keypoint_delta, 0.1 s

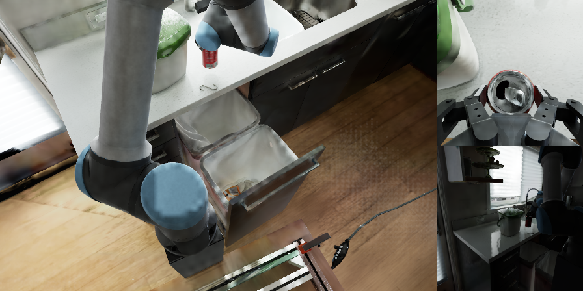R -38 706 864, -23 91 35, 85 1 53, 63. Camera 849, -1 86 51, 100 1 0

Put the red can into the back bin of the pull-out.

R502495499499500500499499500
